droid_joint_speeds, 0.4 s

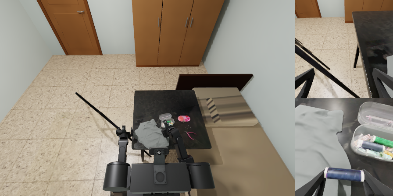R joints -8 8 12 -110 -16 12 80, 412 -114 79, 53 28 -80, 48 -87 2, 59. L joints -4 -5 2 105 4 0 -33, 441 241 70, 93 2 -38, 2 -100 -2, 99. Camera -98 65 1167, 63 -2 -78, -2 -100 1

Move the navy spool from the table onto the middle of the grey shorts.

[-0.27, -0.07, 0.30, 0.26, -0.12, 0.13, 0.11, 0.52, 0.00, 0.00, 0.00, 0.00, 0.00, 0.00, 0.00, 0.00]
